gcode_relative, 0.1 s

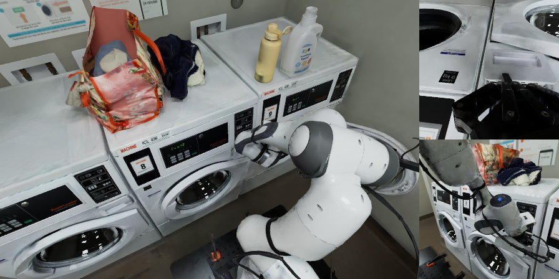R 491 -301 -245, 49 -9 -87, -1 99 -10, 0. Camera -5 204 642, 56 -29 -78, -46 -89 0

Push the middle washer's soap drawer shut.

G91 G1 X0.0 Y0.0 Z0.0 A0.0 B0.0 C0.0 S0.1
